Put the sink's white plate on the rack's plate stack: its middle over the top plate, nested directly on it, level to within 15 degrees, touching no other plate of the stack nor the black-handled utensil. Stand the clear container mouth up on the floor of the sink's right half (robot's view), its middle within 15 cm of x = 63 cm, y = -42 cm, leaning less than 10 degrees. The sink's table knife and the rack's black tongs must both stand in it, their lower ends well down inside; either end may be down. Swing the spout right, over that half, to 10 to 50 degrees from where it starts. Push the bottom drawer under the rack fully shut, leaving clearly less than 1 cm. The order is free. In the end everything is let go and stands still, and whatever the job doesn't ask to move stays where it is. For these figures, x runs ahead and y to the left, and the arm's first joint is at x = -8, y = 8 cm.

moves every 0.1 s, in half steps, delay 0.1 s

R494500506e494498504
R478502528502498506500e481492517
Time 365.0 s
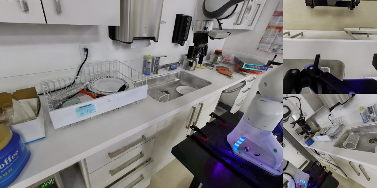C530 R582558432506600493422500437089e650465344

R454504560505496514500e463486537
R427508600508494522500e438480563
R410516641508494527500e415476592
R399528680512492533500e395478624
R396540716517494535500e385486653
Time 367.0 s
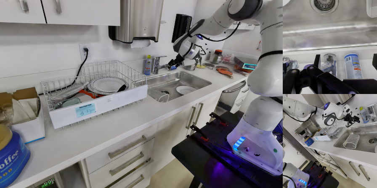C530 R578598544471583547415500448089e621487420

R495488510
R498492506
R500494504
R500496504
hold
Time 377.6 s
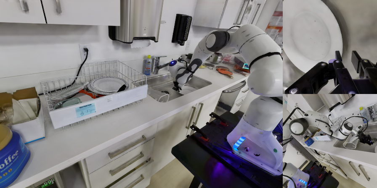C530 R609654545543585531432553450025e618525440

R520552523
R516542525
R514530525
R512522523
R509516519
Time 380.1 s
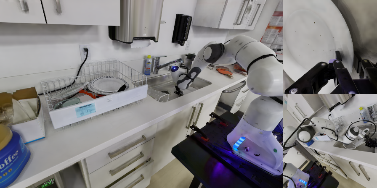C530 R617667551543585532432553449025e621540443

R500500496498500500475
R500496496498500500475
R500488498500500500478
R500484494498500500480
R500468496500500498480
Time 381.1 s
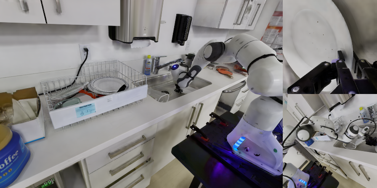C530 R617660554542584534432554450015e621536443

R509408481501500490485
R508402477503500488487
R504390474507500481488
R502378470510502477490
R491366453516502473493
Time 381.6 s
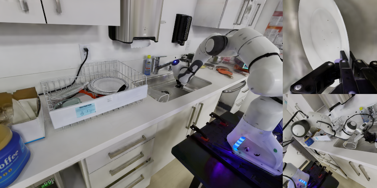C530 R617647555546580538436559451006e618526440

R477356437518500471495
R464348418520498470500
R479372431516498475500
R476364426518498477500
R478354421518496477496
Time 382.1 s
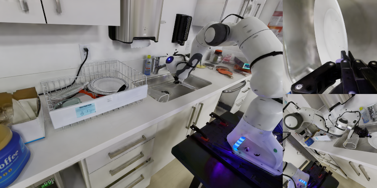C530 R608633548553571545445570454005e610513434

R472340416522494474496
R483364431519496481496
R481354431519496481496
R483346433519496483496
R481328433519494483496
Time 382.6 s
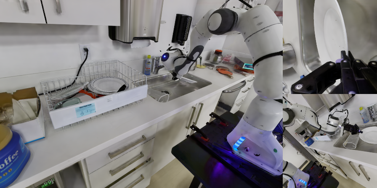C530 R600616538558563552454578457005e605499424

R490356447517496485496
R490348445517496485496
R488340443517494485496
R482326439519492485496
R488354449517494487496
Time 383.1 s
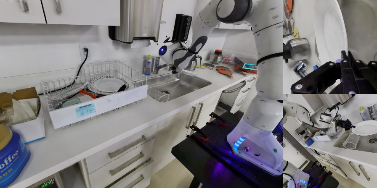C530 R594596531560556558460583461005e605487413

R486348445515492485496
R484342443515492483496
R493368456513494485496
R502398468513494487496
R512428477509496489496
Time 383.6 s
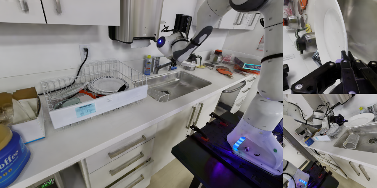C530 R587578524560551562465586463005e607478403

R519446485509498489496
R517452489509498491496
R516450493509498491496
R512454493508498493496
R508466493506500498496
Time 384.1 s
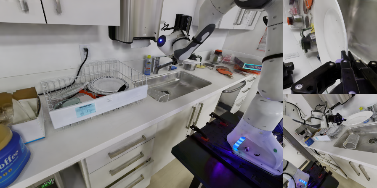C530 R589573522561547564469588465005e608476400

R504482494
R502496498
R502504500
R500508504
R498508504
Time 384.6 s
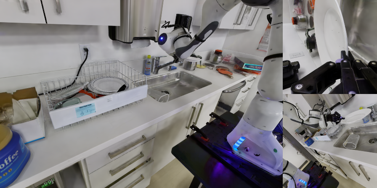C530 R590569521561545565470589466005e610474398

R496506504
R494506504
R496504506
R496504506
R496504506
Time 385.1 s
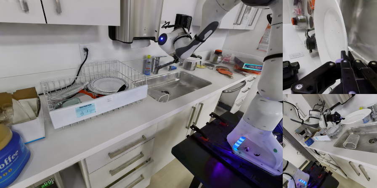C530 R590569521561546565469589467005e610474398

R496502506
R496500506
R496498506
R496498506
R498498504
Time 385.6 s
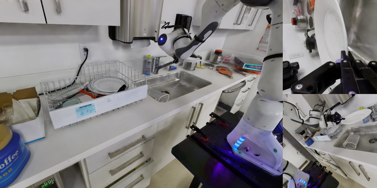C530 R590570521561546565469589467005e610474398

hold
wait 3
R478500502500496500496e492504501
R412496500500486500496e472512502
R315490493500474498496e440528502
R205488473500458498496e404546499
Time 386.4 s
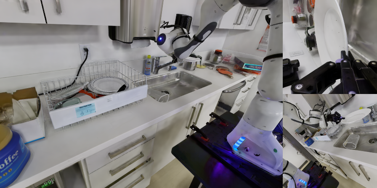C530 R584569522559545567469589467005e608475398

R255494472500466498496e418540500
R207498439498462496496e397556489
R166500396498456494496e378570475
R241500415496468494496e402558479
R201500361498462494496e389572458
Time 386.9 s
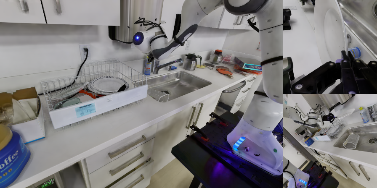C530 R529567511537544582480590461005e592482396

R304504402496476494496e422554472
R263504353496468496496e410566450
R239506305496460496496e405576433
R298506342496470496496e424562443
R304508316498470494496e425568433
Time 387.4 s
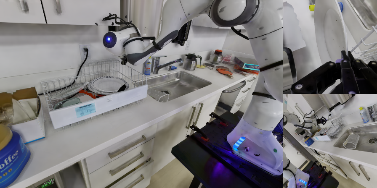C530 R480566482515544588490590457005e576492387

R339510329498474494496e437564436
R376510365498478494496e452554449
R426508417496488494496e468538468
R469506466496496494496
R494502500496502494496
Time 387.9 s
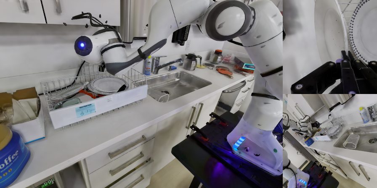C530 R454568453500544590498590456005e567501376

R503500510
R502500504
R502502496
R501504492
R502502494
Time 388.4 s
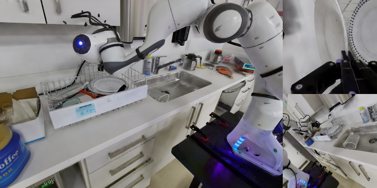C530 R453568455502546589499589454005e566502376

R500500494
hold
hold
hold
hold
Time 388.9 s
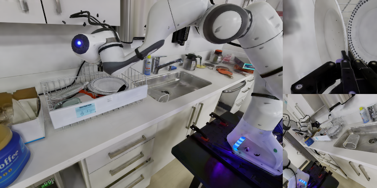C530 R453568454502546589500589454005e565503376

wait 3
R500532500496498500496
R500562500490498501496
R500582500488498501496
R498598500484498503496
R494604502482498505496
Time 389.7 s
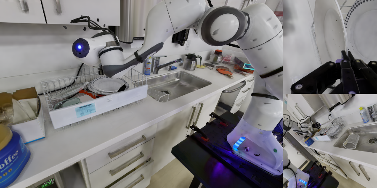C530 R454575454504548588501588452005e564505376

R492598503482498507496
R490590501485498509496
R488578501487498509496
R488566499489498509496
R488556499491498509496
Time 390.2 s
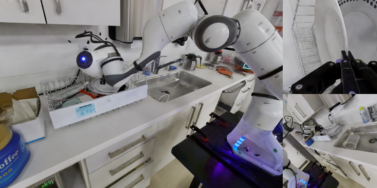C530 R455591454504554584502584446005e562510379

R486546497493498509496
R488540497493500509496
R488530499495500508496
R488526499495500510496
R488526499495500510496
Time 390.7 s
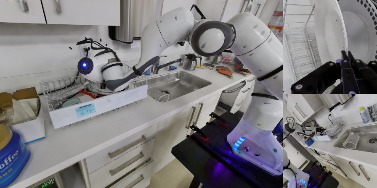C530 R455598454504555583502583444005e561514379

R488526499495498508496
R490528501495498508496
R490526501495498508496
R490520501497498508496
R488514501497498508496
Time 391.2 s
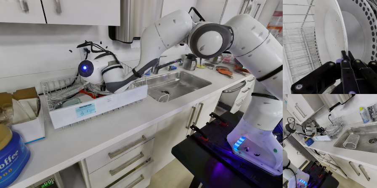C530 R455601454504556583502583444005e560515380

R488510501497498508496
R488508501497498508496
R490508501497498508496
R490508501497498508496
R492506503496500506496
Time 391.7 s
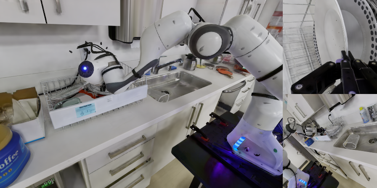C530 R454602453504557582501582443005e560516380

R496504502
hold
hold
hold
R498506500498498500515
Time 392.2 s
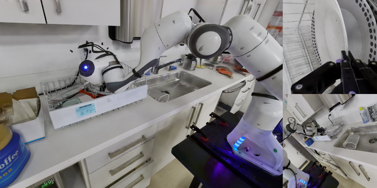C530 R454603454502558581499582442005e560516381

R500512500496498500515
R500518500492498501514
R502522500490500501505
R504526500488500499500
R506528498488500499500
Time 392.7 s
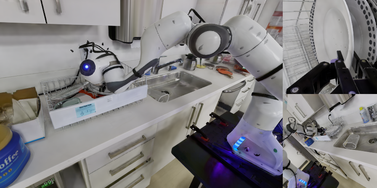C530 R453604454501560580498580440020e561516382

R506532498486500497500
R508532497484500497500
R507530489486500495500
R507526481486500495500
R506522469490500495500
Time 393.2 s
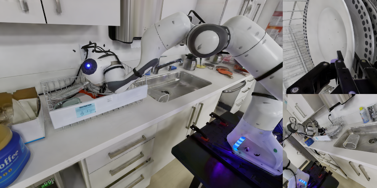C530 R453607454500564577497577437020e561517384

R505518458492500495500
R506494449492500495500
R510472445494502494500
R519424455490500495500
R532384466487498493500
